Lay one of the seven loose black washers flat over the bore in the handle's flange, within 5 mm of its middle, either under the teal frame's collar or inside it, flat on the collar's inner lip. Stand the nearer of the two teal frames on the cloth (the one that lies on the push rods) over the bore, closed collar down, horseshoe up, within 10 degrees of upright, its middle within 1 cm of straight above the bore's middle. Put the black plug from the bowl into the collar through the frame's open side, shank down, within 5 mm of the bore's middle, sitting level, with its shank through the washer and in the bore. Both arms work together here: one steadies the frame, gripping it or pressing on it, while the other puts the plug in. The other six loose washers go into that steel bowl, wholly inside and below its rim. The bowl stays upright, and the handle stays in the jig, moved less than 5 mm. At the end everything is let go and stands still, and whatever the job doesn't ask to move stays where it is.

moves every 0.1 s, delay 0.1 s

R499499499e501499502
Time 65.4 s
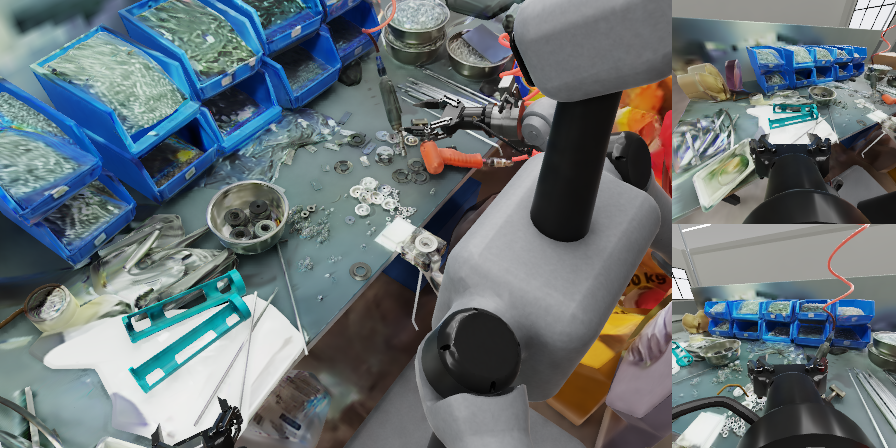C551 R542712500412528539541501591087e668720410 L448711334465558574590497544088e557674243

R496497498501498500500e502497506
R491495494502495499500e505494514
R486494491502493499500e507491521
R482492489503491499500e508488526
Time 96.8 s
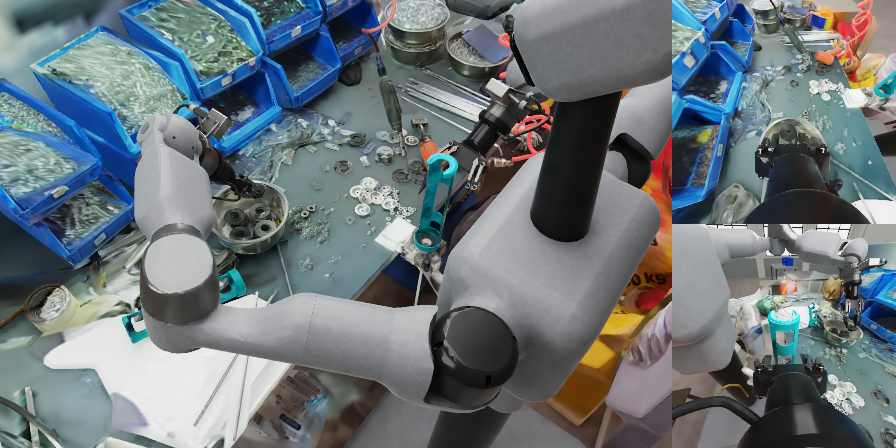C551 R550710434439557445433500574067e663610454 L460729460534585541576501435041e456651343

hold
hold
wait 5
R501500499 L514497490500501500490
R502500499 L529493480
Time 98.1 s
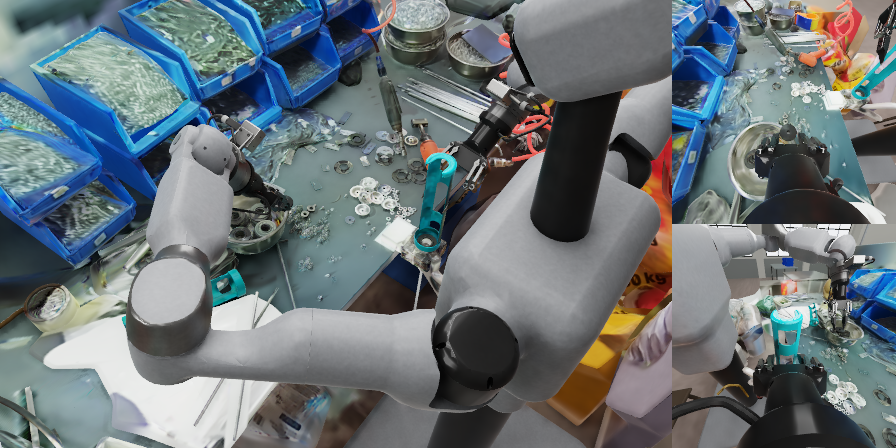C551 R550711433439557445433500574052e663610453 L476728450534585539574501433041e455648332

R500500500500500500486 L562500463499504500490
R500500500500500500486 L563500463500505500490
L563499465500505500490
L563498466500504500490e504483489
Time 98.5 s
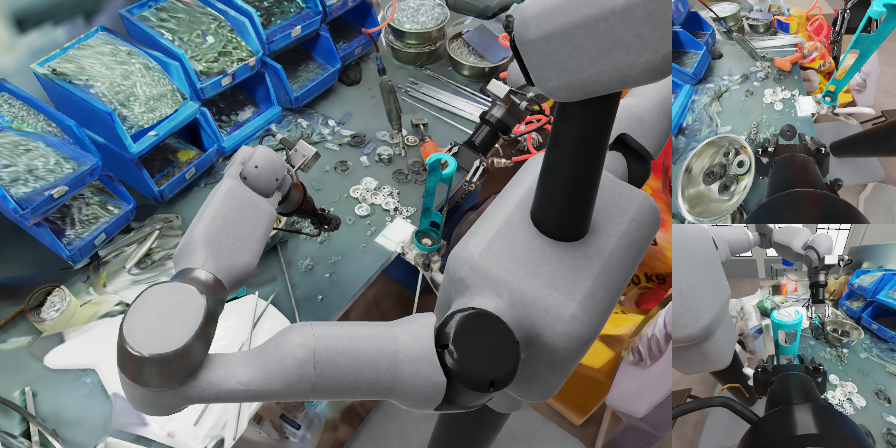C551 R550711433439557445433500574052e663610453 L504727435537585538571501429041e456644321

L562500470500504500490e504479498
L558503472499504501490
L550506484499504500490
L543507495e501490526
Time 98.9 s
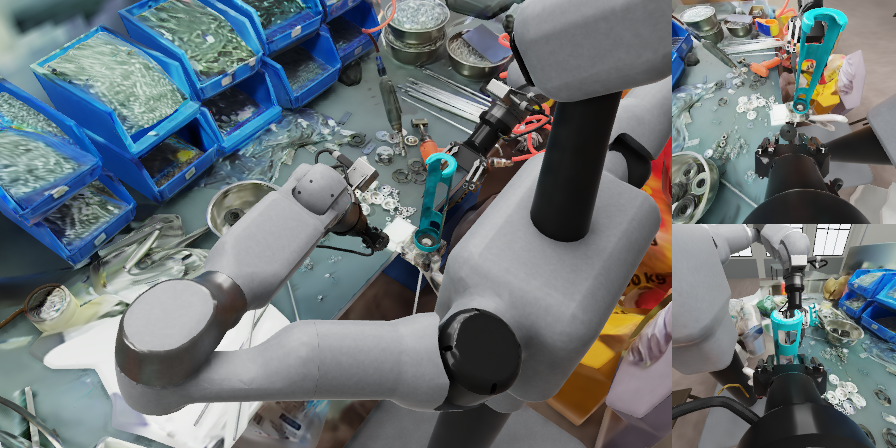C551 R550711433439557445433500574052e663610453 L527728425538585536568501427041e457639321

L533508503e503485531
L527509504
L514505503
L506502500e502495506
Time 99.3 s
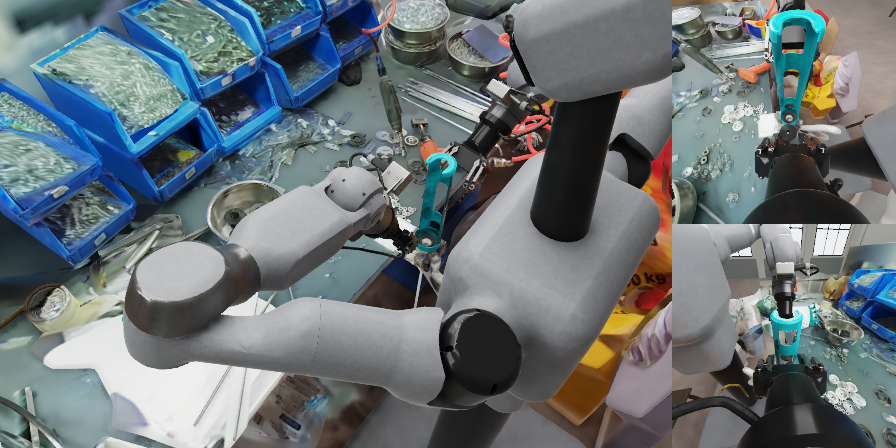C551 R550711433439557445433500574052e663610453 L540730426539585535567501426041e457637332

Le502494501
hold
hold
hold
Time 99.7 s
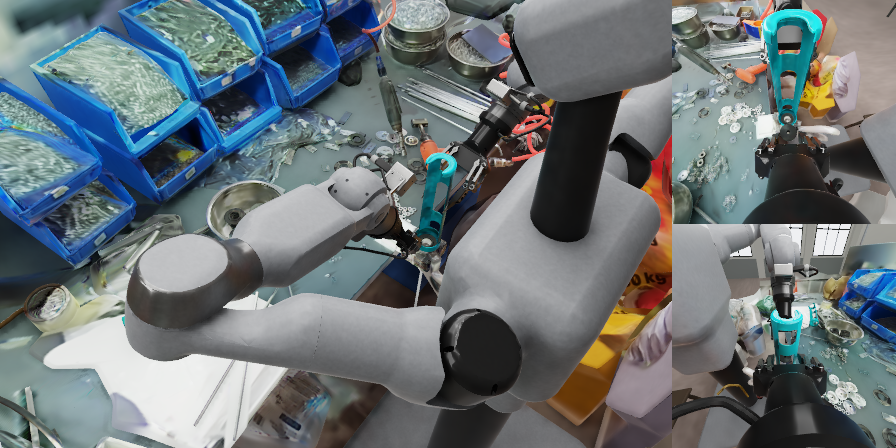C551 R550711433439557445433500574052e663610453 L541731425539585535566500425041e458635335

L508503508
L518505516
L523504519e510486539
L521503519e514479538
L510506514
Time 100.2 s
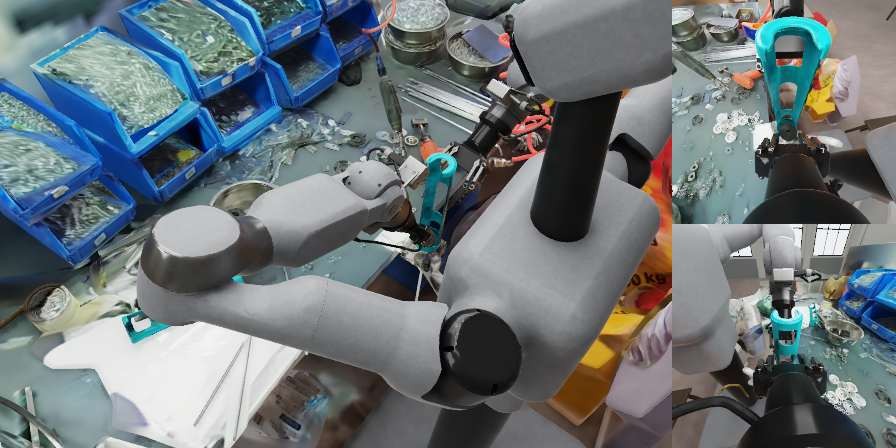C551 R550711433439557445433500574052e663610453 L549732431540585535567500425041e460634344

L506508508
L503508504e510484513
L502509501e512477512
L498506500
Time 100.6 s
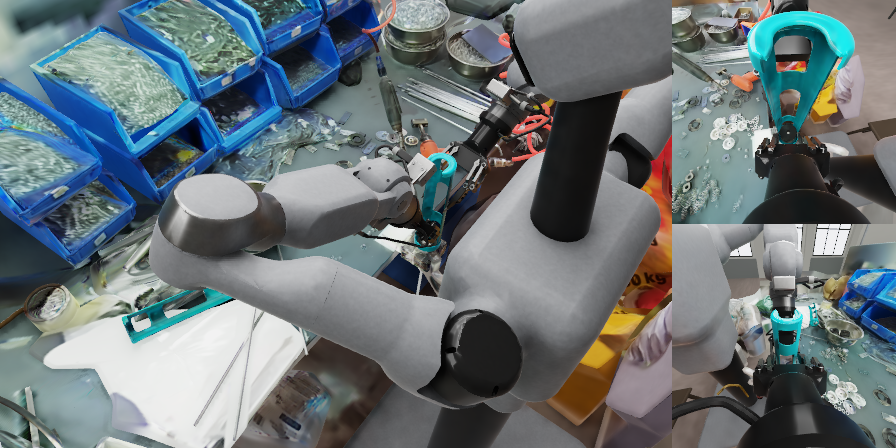C551 R550711433439557445433500574052e663610453 L551735435539585536567500425041e463629352

L498503499
hold
hold
hold
L500500500500499500514
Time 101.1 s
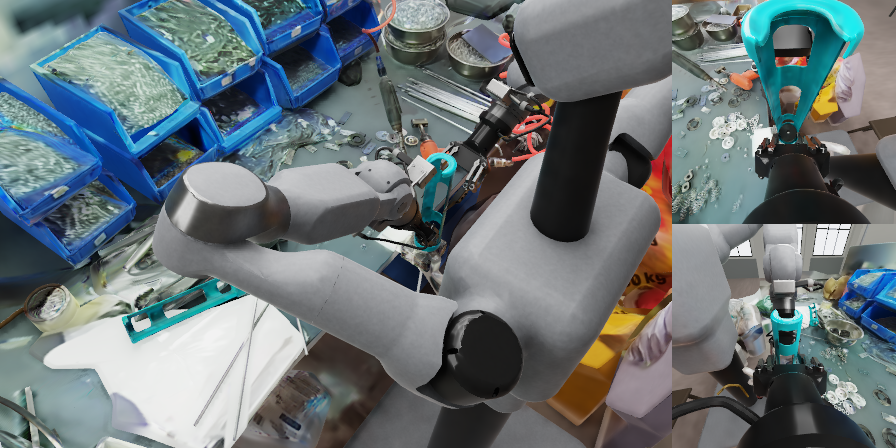C551 R550711433439557445433500574052e663610453 L551736434539585535567500425041e465626354

L500500500500499500514
L500500500500500500511
L499500502501500500506
L498500503
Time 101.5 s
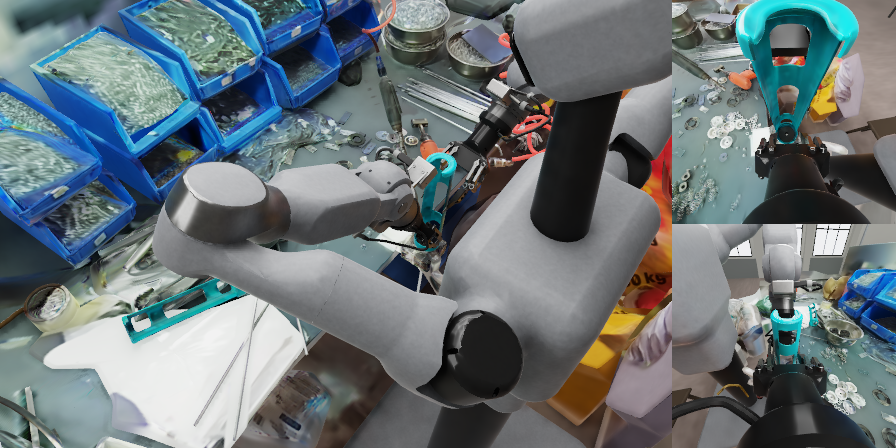C551 R550711434439557445433500574052e663610453 L552736434539585535567500425052e465626354

L498499502
L498499502
L490490494
L481481486
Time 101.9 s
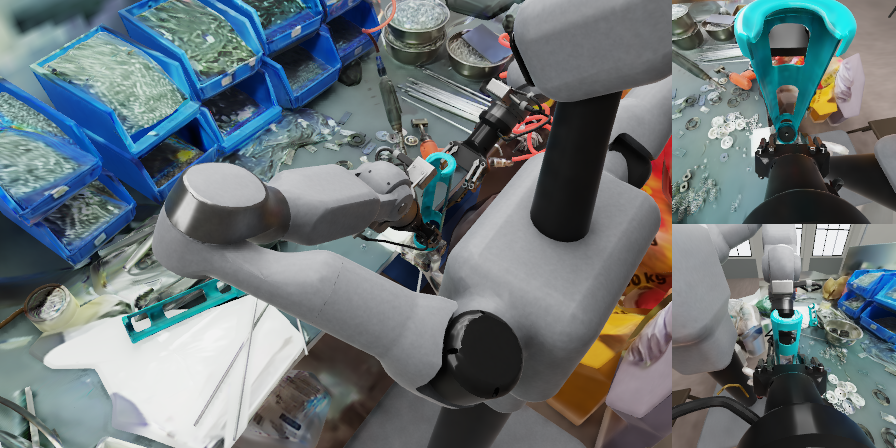C551 R550711433439557445433500574052e663610453 L550735434539585536567501426053e465625352

L482479478e507468465
L484481476e512466467
L490490484
L499498492
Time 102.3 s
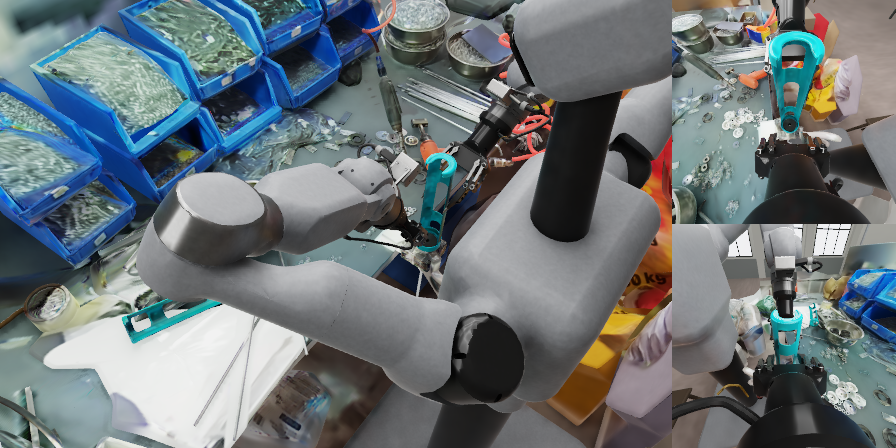C551 R550711433439557445433500574052e663610453 L542727429538585537568502426054e466617340

L505502494
L504502494
L504502494
L504502494
L503501496
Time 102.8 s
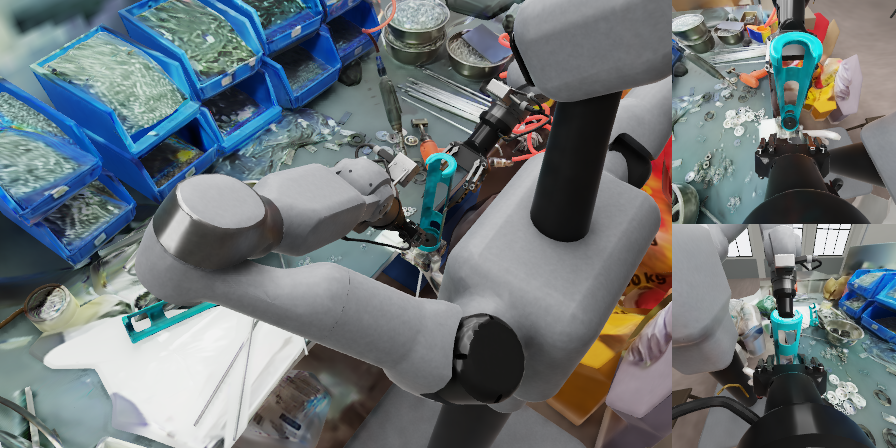C551 R550711433439557445433500574052e663610453 L542727428538585537568502426054e467616338

L502500497
L501500498
hold
hold
